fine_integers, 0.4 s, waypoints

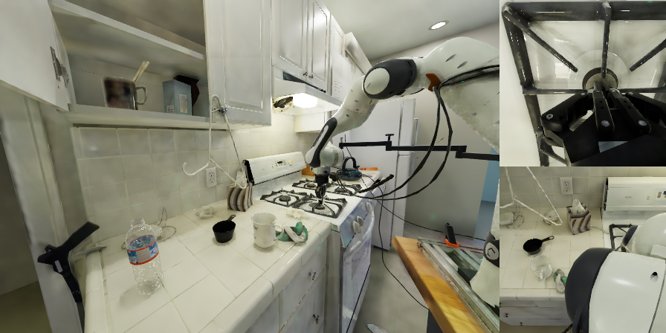R 426 -452 17, 0 0 -100, 24 97 0, 3. Camera 375 531 376, 45 -88 -15, -89 -45 -3
42636,-45188,1656,-3861,-31141,-33,304

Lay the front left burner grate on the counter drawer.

42672,-45150,1677,-3847,-31167,-66,4304
